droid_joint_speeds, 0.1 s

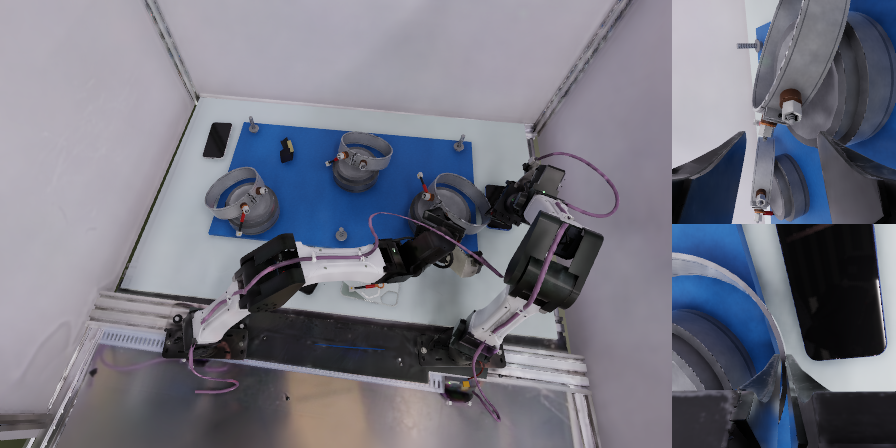R joints -28 99 57 -17 -18 5, 363 -425 57, 59 5 -81, -35 -89 -31, 5. L joints -73 133 101 4 -27 62, 285 -252 138, 67 -62 -41, -46 8 -89, 58. Camera -149 -25 937, 47 3 -88, 3 -100 -1

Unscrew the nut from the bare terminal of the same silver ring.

[0.00, 0.00, 0.00, 0.00, 0.00, 0.00, 1.00, 0.02, 0.11, 0.13, 0.01, 0.02, 0.07, 0.34]
